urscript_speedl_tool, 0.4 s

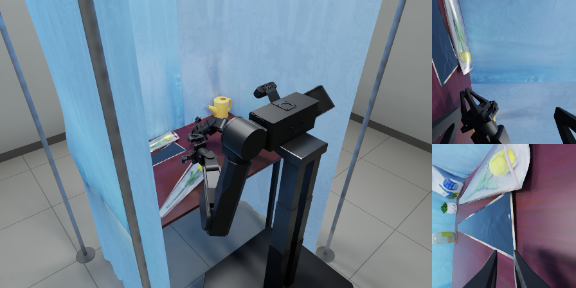R -149 994 1504, -85 51 -14, 41 81 42, 17. L -124 889 1305, -58 -4 81, 1 -100 -5, 99. Camera 1045, 0 56 83, 100 0 0

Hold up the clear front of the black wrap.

speedl(in_tool([0.000, 0.000, 0.000, 0.00, 0.00, 0.00]), a=5) # right
rq_move(213) # right
speedl(in_tool([0.014, -0.028, 0.058, 0.01, 0.00, 0.00]), a=5) # left
rq_move(2) # left
